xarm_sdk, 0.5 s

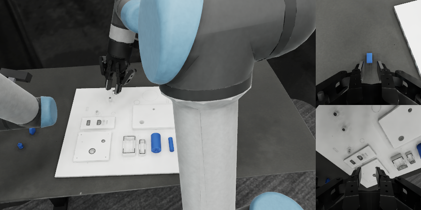R 497 54 150, -32 28 -90, -65 -76 0, 29. L 526 339 51, 39 -16 -91, -36 -93 1, 26. Camera -130 2 726, 67 -10 -74, -15 -99 0
right.set_servo_cartesian([496.9, 54.0, 149.8, -179.8, 25.2, -40.8])
right.set_gripper_position(287)
left.set_servo_cartesian([525.5, 339.4, 51.3, 179.5, -24.9, -21.0])
left.set_gripper_position(257)

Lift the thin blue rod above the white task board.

right.set_servo_cartesian([497.0, 54.1, 149.9, -179.8, 25.2, -40.8])
right.set_gripper_position(289)
left.set_servo_cartesian([527.5, 339.5, 59.1, 179.6, -25.1, -21.0])
left.set_gripper_position(259)
